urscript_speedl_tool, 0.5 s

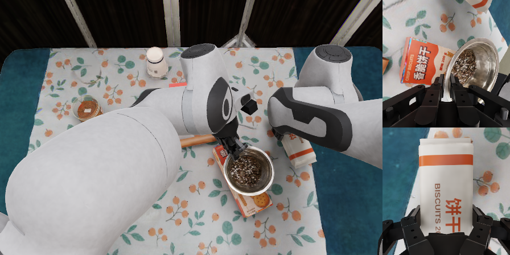R 309 786 283, 5 98 -18, -95 0 -32, 67. L 119 726 202, 32 87 -38, 56 -50 -66, 9. Camera 844, 1 93 36, 100 -1 0

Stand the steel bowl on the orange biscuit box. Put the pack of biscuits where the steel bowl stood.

speedl(in_tool([0.012, 0.002, -0.043, 0.00, 0.00, 0.00]), a=5) # right
rq_move(174) # right
speedl(in_tool([0.000, 0.001, 0.001, 0.00, 0.00, 0.00]), a=5) # left
rq_move(254) # left
